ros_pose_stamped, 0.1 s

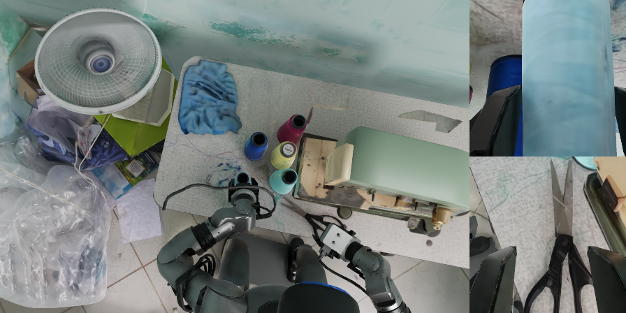R 180 -74 105, 29 62 -73, 93 -36 6, 36. L 267 149 64, 57 14 -81, -23 97 0, 45. Camera 170 154 1052, 16 3 -99, 22 -98 0
right_pose: {position: {x: 0.1798, y: -0.0745, z: 0.1048}, orientation: {x: -0.760, y: -0.537, z: -0.318, w: 0.183}}
right_gripper: {position: 0.0360}
left_pose: {position: {x: 0.2666, y: 0.1494, z: 0.0641}, orientation: {x: -0.113, y: 0.944, z: 0.035, w: 0.308}}
left_gripper: {position: 0.0453}

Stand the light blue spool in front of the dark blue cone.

right_pose: {position: {x: 0.1799, y: -0.0744, z: 0.1048}, orientation: {x: -0.760, y: -0.536, z: -0.318, w: 0.183}}
right_gripper: {position: 0.0362}
left_pose: {position: {x: 0.2646, y: 0.1493, z: 0.0609}, orientation: {x: -0.111, y: 0.945, z: 0.041, w: 0.305}}
left_gripper: {position: 0.0708}
